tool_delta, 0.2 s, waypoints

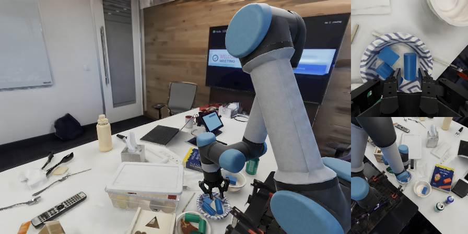R 202 581 597, 26 97 -1, 97 -26 -6, 32. Camera 662, 1 34 94, 100 -3 0

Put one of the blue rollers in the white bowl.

R499501510
